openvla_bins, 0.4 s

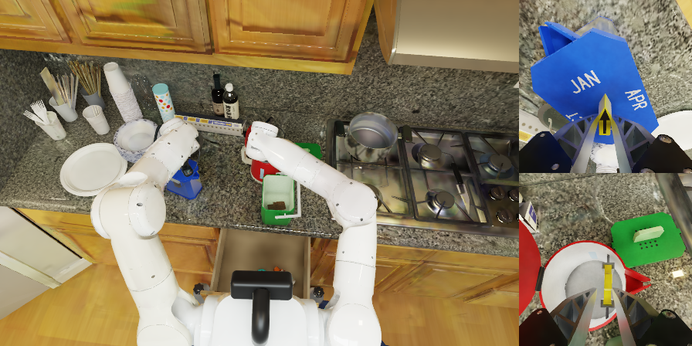R 49 -71 1204, 15 7 99, 95 26 -16, 16. L -305 -33 1159, -26 21 94, -81 48 -34, 12. Camera 1113, 1 -55 -83

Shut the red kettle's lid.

128 128 128 128 128 128 50 128 128 128 127 159 174 0
